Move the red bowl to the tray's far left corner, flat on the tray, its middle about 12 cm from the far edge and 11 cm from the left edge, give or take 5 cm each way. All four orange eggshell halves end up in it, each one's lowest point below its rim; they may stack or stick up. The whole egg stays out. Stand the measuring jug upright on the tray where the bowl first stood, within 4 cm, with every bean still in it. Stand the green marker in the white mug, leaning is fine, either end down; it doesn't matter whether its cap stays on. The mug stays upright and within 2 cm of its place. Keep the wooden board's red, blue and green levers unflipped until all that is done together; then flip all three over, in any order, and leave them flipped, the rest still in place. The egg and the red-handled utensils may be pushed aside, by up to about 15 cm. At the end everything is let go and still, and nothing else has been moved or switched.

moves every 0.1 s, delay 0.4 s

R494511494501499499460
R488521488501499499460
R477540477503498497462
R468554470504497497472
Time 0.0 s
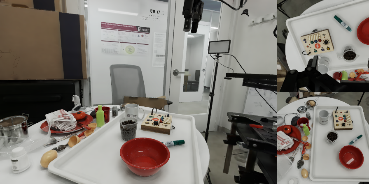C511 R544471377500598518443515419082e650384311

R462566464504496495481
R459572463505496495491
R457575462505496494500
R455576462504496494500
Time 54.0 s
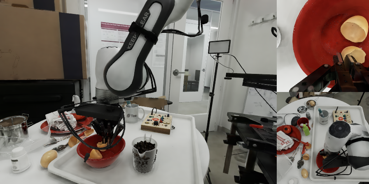C511 R472574364495600502402495521006e555428340

R500499500500499500516
R500499500500499500516
R501488500500499500515
R501477500500499500507
R494470502
R489466503
R484469505500503501500
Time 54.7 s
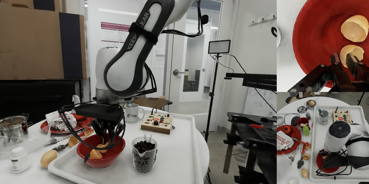C511 R472574364495600502402495521018e555428340

R478475507500507504500
R462480512500513509500
R447482515500518514500
R437487518500520518500
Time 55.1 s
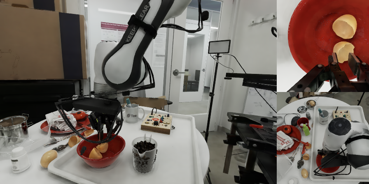C511 R468568365493600503403492521022e556426340

R433494518499520519500
R444502515499516515500
R454507513499512511500
R462514511499507507500
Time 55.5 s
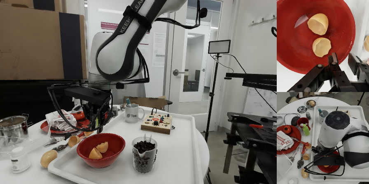C511 R458560369483598505407482533022e556426340

R465518510499504504500
R471524508500503502500
R477528507
R485523505
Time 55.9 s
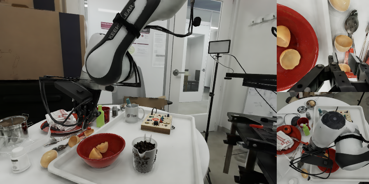C511 R444559373469595508417469547022e553433340

R489514503
R491506502
R492500502
R494499502
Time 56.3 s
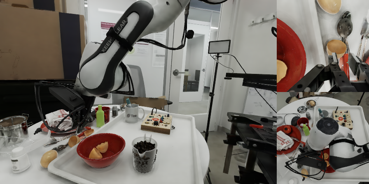C511 R437565374467594509419467548022e550441340

R497500502
hold
hold
hold
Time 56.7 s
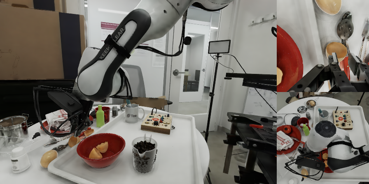C511 R436568375466594509419466549022e549446341

hold
hold
hold
hold
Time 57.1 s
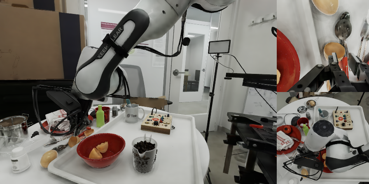C511 R435568375467594509419467549022e549447341

R499499500500504500510
R497500500501509499510
R495501500503513499508
R492502498504515499500
R491504497504515499500
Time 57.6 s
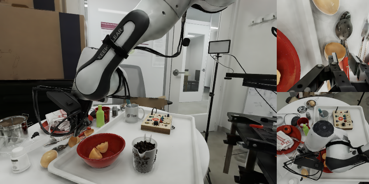C511 R435568375467594509420467550023e549447340

R491505499504516500500
R492506502505516500500
R493506504505516500500
R493507505504513501500
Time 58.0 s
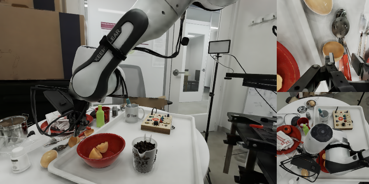C511 R434568375470594515426468559032e548449336

R494507505504511501500
R494511508503507501500
R494513510502504501500
R494516511
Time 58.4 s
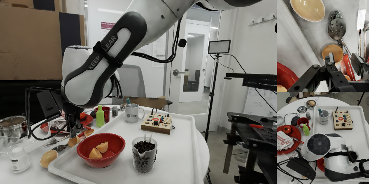C511 R432569375474594523436465569032e547453330

R495517512
R495518512
R495517513
R496512512
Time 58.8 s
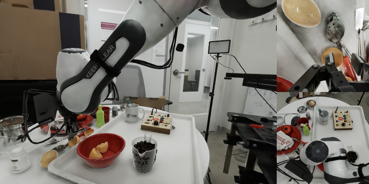C511 R431571375475593527441463572032e546457328

R496508510
R497504508
R498502507
R499501507
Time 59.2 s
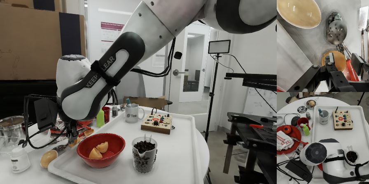C511 R430576376476593528442463572032e546463329

R500501507
R500501507
R500501504
hold
